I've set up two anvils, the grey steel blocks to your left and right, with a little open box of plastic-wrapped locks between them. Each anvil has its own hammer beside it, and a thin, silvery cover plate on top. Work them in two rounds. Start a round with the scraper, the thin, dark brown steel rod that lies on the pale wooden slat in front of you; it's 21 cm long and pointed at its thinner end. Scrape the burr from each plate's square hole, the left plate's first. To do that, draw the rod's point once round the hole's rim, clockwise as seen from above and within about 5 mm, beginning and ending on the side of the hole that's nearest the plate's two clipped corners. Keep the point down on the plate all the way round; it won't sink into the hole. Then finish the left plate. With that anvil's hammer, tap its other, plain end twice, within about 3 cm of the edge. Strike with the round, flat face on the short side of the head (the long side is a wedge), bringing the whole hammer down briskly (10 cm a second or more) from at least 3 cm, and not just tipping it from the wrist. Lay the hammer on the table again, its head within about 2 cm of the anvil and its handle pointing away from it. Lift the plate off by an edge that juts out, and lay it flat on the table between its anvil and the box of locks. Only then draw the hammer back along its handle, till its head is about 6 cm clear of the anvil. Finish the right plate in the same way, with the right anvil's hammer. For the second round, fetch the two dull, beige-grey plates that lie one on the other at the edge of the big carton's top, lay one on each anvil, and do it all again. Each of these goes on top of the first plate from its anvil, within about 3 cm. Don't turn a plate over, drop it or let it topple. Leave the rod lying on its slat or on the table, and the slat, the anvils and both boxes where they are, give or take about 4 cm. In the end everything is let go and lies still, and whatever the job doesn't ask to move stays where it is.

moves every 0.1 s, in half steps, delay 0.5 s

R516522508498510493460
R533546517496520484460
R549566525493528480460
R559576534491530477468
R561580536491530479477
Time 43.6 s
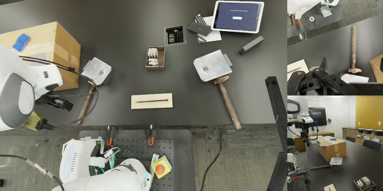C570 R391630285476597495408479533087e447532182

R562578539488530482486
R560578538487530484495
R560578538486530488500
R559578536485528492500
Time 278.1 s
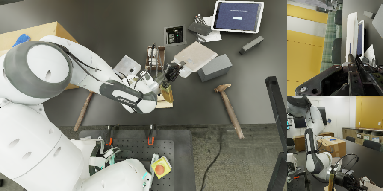C570 R518680345580509560505598479005e425563283

R563574528523532508496
R559580529523532508496
R548568531517524504496
R538562530512514501496
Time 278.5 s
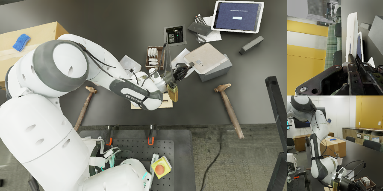C570 R527685345586507550501599484005e430571289

R529554530508508500496
R524546529507506498496
R519534530505502497496
R517528529505500495496
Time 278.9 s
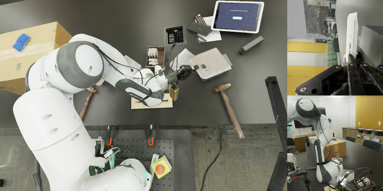C570 R533695344593509535493600493005e434579293

R518524527503500495496
R516524527503500495496
R516522525503498495496
R516522525503498495496
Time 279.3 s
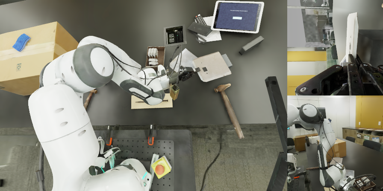C570 R535702344595510530491600496005e437586295

R516522525503498495496
R514520524505498495496
R514518524503498495496
R515516522503498495496
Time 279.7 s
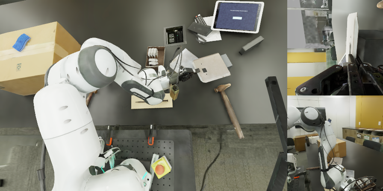C570 R535705344595510530491599496005e437589296

R515516522503496495496
R513514522503496497496
R513514520
R512514519
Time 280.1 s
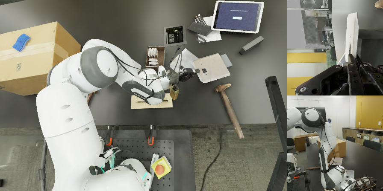C570 R536706345595510530491600496005e437590297

R508510517
R505504514
R501500511
R499496506
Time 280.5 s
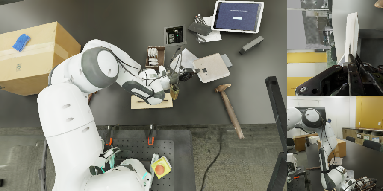C570 R536707345595509530492600497005e438592297

R497496503
R495496503
R496496501
R496496501
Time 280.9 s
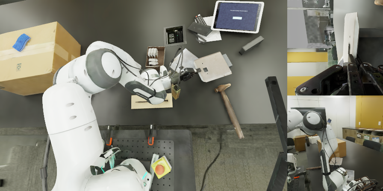C570 R538709347595508530493600497005e439594297

R496496499
R496496499
R496496499
R497496497
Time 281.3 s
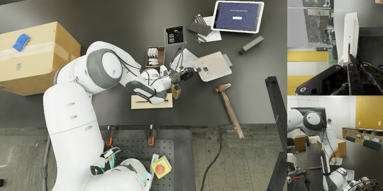C570 R538709348595507531493600497005e439595297

R497496497
R497496497
R497496497
R497496497
R497496497
R497498497
R499498496
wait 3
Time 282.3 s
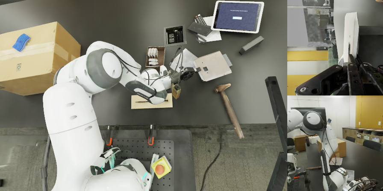C570 R537708348595508532493600498005e439594297

hold
hold
R502502499500502500540
R502502499500502500540
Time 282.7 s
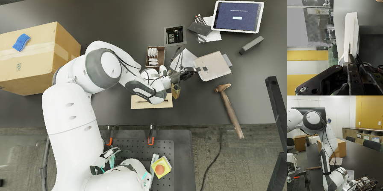C570 R537708348595508532493600498005e438594297

R502500499500502500540
R502498500500502498536
R504498501500502498528
R504498501500502498519
R504498501500502498510
